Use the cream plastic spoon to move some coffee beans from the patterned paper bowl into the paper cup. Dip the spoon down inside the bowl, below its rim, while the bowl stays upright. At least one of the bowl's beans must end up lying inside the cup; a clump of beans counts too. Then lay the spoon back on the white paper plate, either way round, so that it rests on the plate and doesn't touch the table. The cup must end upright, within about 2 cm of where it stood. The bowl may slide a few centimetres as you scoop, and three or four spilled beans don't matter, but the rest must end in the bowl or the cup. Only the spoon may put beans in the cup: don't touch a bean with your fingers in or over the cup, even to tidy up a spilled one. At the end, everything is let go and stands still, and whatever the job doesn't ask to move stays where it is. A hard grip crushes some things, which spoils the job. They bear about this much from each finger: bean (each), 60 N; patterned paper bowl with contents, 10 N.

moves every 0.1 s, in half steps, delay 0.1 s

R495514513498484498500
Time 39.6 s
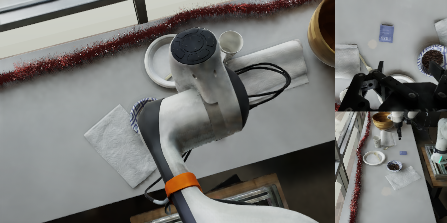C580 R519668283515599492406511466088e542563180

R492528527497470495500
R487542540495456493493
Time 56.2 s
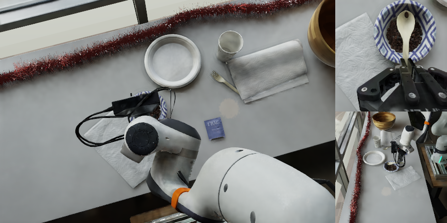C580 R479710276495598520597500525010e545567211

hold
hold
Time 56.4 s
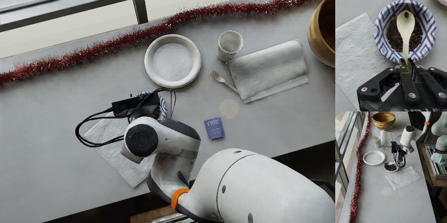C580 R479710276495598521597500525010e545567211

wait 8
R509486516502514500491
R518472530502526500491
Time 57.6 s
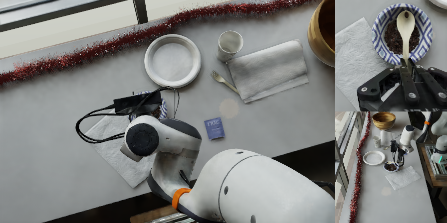C580 R481708279496597523599500516010e546567210

R541446556504552499491
R541444556504554499491
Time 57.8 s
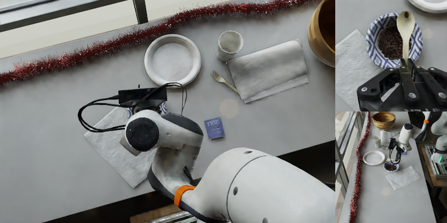C580 R485704285500597525600500500010e550567209

R544446554502554498491
R545450557502554498491
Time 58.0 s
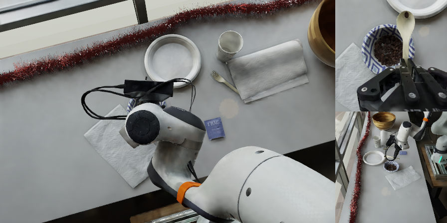C580 R487701289502597526599500490010e551567209

R547456559500554498491
R547462559498556498491
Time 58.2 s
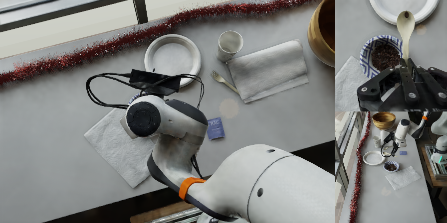C580 R491697294505596527597501477010e553567208

R548468561496556499491
R550474564496556497491e467498510
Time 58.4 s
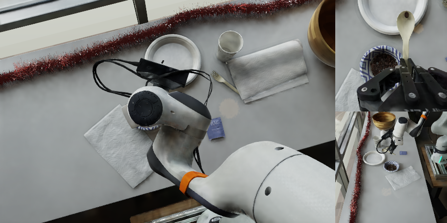C580 R494694298508596527593502464010e553567208

R555482571496556497491
R556486573497558495491
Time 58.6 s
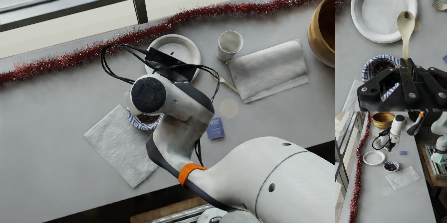C580 R499693304510596525588503452010e552567209

R551492570497554495491
R536490554497540493491
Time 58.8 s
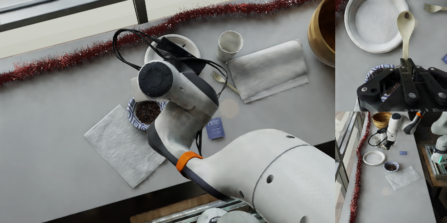C580 R503693308511597521579504439010e547567210

R534486564500538490491
R520480553504524491491e508514539
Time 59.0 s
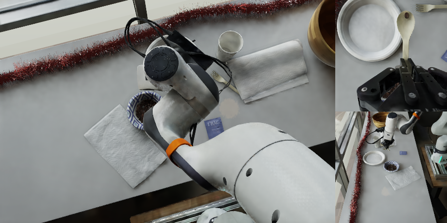C580 R505692311513598518573503431010e539566209

R533488566502530488491e565528571
R550502574500536490491e623542605
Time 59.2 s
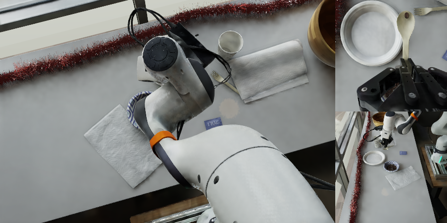C580 R507691315518596519569502428010e529566208

R545504567498536498491e658542613
R554498583497548504491e689550630
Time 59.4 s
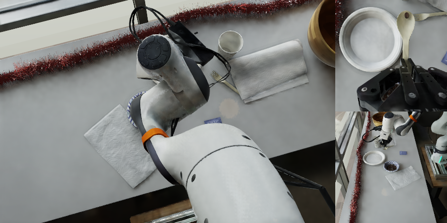C580 R509692317520596519567500426010e527567209

R561490599497558505491e706560639
R553488589495554505491e707560631
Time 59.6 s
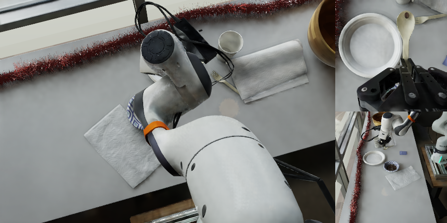C580 R512692321520596518562502422010e527568212

R558492596495560503491e712570640
R555498599493562505491e714580647
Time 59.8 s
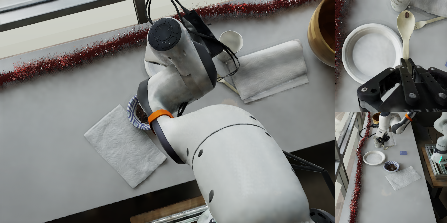C580 R517690327522596516552503414010e528569216

R533506576493546505491e713576633
R523510566491540504491e719580626
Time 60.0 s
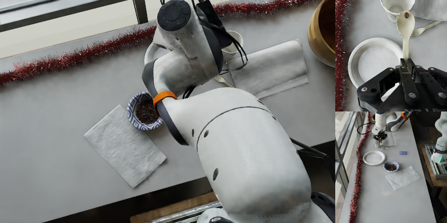C580 R522690334523596513540503408010e527572221

R519510555491538502491e727578617
R522506552491536502491e737578609
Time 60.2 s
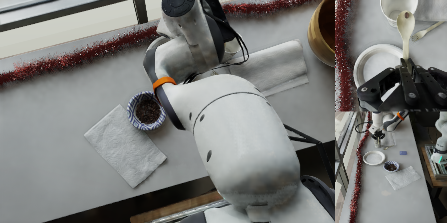C580 R523691337524597511533503406010e526574225

R522502543493530503491e745572600
R523500537493526503491e751568591
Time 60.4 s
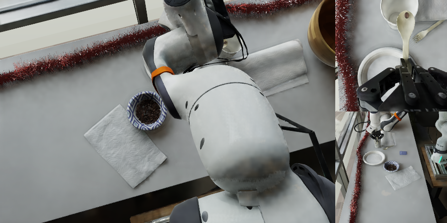C580 R524691341524597509526502403010e524576228

R520498531495524503491e758566585
R517496526495522503491e761562581
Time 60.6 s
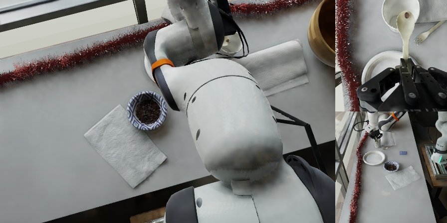C580 R526691343525597508522502402010e523578231

R514496521495520505491e766560576
R510496519493518505491e768560575
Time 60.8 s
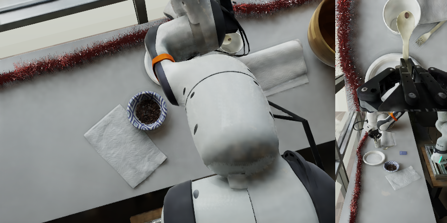C580 R527691345525597507518503402010e523579232

R511498517493516505491e771558573
R511498517493516503491e771558573
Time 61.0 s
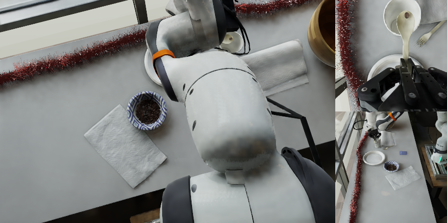C580 R528691346525597506515502401010e522580233

R509498516495514503491e774556570
R504498509495512503491e777552564
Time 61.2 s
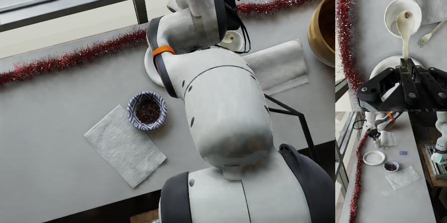C580 R529692348525597505513502401010e522581234

R501496504495510505491e778548560
R500496500495508505491e780546557
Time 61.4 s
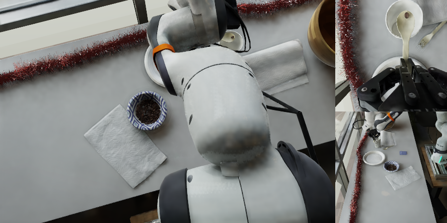C580 R529692348525597505512502401010e521581235

R500494500495508505491e781544555
R500494498493506505491e781544555
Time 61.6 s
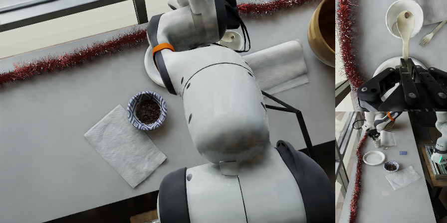C580 R529692349525597505511502401010e521581235

R500494498493506505491e781544555
R498496500495504503491e781542555
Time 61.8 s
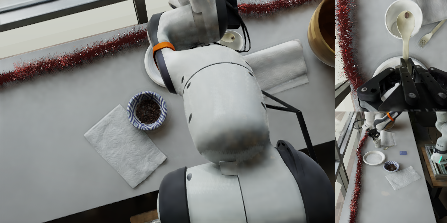C580 R530691348524597503509501400010e521582235

R496498501e781542553
R494500501e782540551
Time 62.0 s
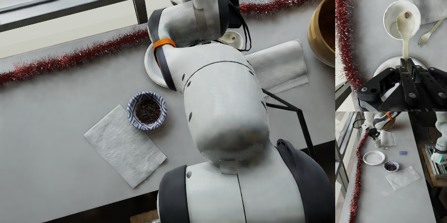C580 R530691348524597502507501400010e521582236

R494500499e782538549
R494500499e782538547
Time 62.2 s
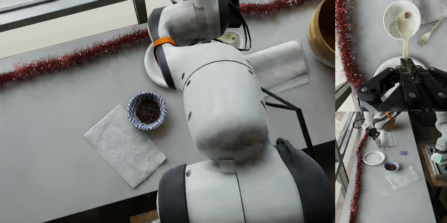C580 R530691348523597502507500400010e521582236

R494500499e782536547
R494500499e783536545
